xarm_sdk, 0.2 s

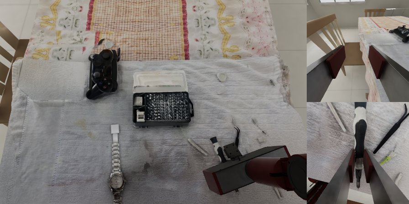R 428 -240 34, 15 6 -99, 33 -94 0, 14. L 464 419 107, 92 -1 -39, -2 -100 -3, 42. Camera 363 -60 624, 38 1 -92, 0 -100 -1
right.set_servo_cartesian([428.2, -240.2, 34.3, -179.9, -9.4, 19.4])
right.set_gripper_position(129)
left.set_servo_cartesian([464.0, 418.9, 106.6, -176.2, -67.2, -4.7])
left.set_gripper_position(389)

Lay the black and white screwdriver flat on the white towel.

right.set_servo_cartesian([429.4, -222.9, 78.2, -179.9, -9.4, 28.2])
right.set_gripper_position(0)
left.set_servo_cartesian([454.1, 373.1, 130.3, -174.4, -65.0, -13.7])
left.set_gripper_position(323)
